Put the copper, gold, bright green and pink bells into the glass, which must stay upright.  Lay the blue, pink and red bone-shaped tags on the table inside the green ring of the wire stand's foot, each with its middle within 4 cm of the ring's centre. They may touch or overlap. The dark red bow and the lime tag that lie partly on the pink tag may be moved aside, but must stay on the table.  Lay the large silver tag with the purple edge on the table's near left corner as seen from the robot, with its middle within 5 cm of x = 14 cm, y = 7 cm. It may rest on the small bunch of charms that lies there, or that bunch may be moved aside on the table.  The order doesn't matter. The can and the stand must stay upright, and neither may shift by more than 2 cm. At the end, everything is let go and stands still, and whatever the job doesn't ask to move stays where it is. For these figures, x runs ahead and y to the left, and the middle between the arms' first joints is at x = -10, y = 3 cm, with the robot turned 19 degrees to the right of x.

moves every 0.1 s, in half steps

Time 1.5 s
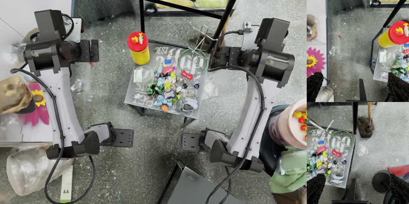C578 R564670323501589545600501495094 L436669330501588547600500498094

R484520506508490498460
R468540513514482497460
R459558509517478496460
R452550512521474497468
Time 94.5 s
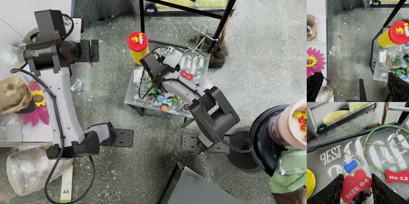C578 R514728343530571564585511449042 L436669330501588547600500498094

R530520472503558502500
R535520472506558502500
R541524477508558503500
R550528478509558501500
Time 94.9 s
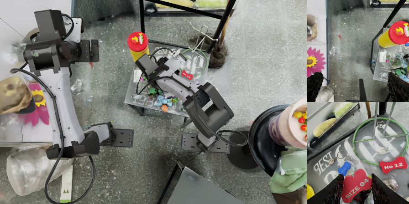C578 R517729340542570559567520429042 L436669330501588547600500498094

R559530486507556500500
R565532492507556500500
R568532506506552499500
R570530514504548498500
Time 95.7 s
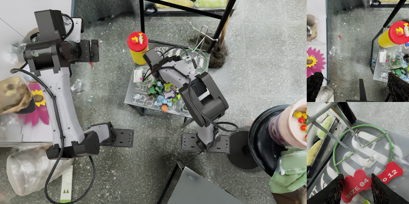C578 R529735342557568546534532412042 L436669330501588547600500498094

R530524512492508490500
R526522515494506491500
R524520515493504493500
R520518513493502493500
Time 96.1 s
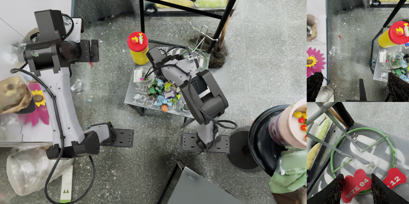C578 R532736344558568545531533411042 L436669330501588547600500498094

R512512510494502494500
R505508508495500492500
R504508505494500491500
R504510505493500493500
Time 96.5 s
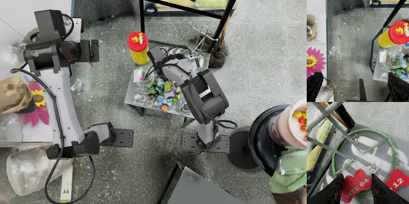C578 R532736345558568545530534411042 L436669330501588547600500498094

R507510504493500493500
R509512501491500492500
R509512501491500492500
R509512501491500492500
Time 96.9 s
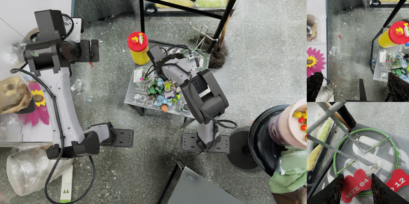C578 R532736345558568546530534411042 L436669330501588547600500498094

R507512500491500492500
R509510497491500492500
R509504494493500493500
R509500494494500494500
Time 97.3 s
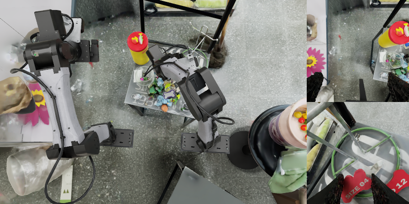C578 R532737346559567544531532410042 L436669330501588547600500498094

R508500495
R504500498
hold
hold
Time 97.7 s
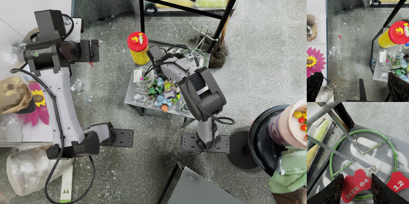C578 R533737345560567543531530410042 L436669330501588547600500498094

hold
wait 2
R506510499500498500507
R514518497498498499500
R514518497
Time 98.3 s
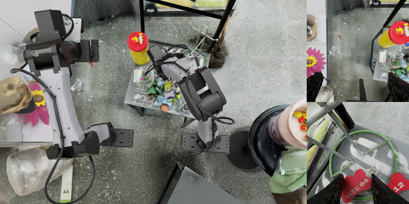C578 R534737345561567543532529410042 L436669330501588547600500498094

R517522496
R514522500
R515522503499498502500
R512520503
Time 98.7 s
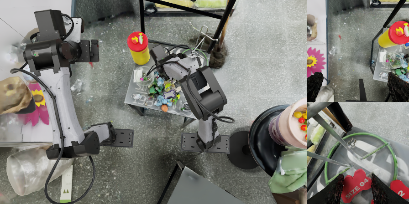C578 R536739346561567542532528409042 L436669330501588547600500498094

R508518505
R505518508502500504500
R499512509
R495506511506500506500
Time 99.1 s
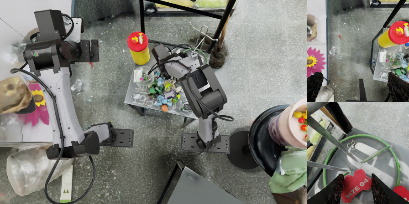C578 R538740347562567541532527409042 L436669330501588547600500498094

R492502512506500506500
R492502512507500507500
R491502511506500506500
R491502511506500506500
R492502509506500506500
R492500509506500506500
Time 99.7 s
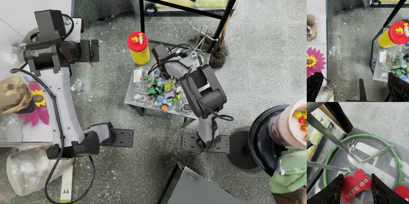C578 R537740347561567542532528409042 L436669330501588547600500498094

R493500507506500506500
R494502506504500505500
R496502502
hold
